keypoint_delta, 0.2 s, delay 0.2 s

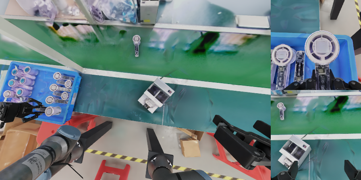R 222 237 -41, 6 88 47, 99 0 -14, 88. L -599 542 -45, 42 91 -7, -14 -1 -99, 26. Camera 654, -6 99 14, 100 7 0

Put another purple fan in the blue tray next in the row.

R500500500496500501504500499 L497502496504500527497499475
